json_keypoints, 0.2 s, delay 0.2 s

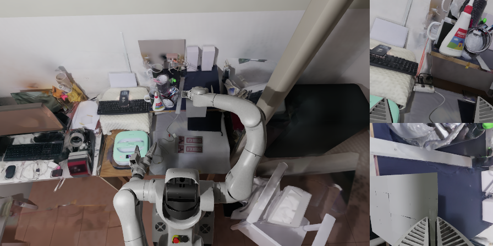R 668 -71 475, 59 -1 -81, 81 -2 59, 8. L 346 245 362, 94 -4 -34, 8 -95 31, 119. Camera -183 -16 1597, 49 1 -87, 3 -100 0
{"right": {"points": [596.8, -69.9, 572.0, 656.7, -70.4, 467.1, 679.2, -70.8, 483.6]}, "left": {"points": [233.0, 249.5, 403.3, 350.9, 179.6, 383.4, 340.1, 311.0, 340.5]}}

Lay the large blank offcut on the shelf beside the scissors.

{"right": {"points": [640.2, -68.4, 548.7, 707.7, -68.1, 448.9, 725.0, -68.1, 463.1]}, "left": {"points": [233.0, 249.5, 403.3, 351.0, 179.3, 383.5, 340.1, 311.3, 340.4]}}
